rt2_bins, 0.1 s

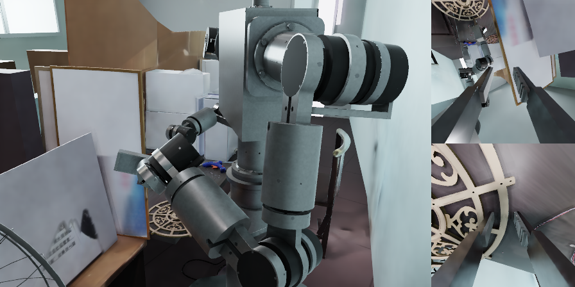R 237 -355 15, -4 -1 -100, -2 -100 1, 26. L 333 42 359, 8 -96 -26, 95 0 30, 26. Base. Camera 283 876 704, -15 -93 -34, -99 16 0

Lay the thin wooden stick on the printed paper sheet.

0 128 130 133 128 128 129 167 128 128 128 128 128 128 172 128 128 128
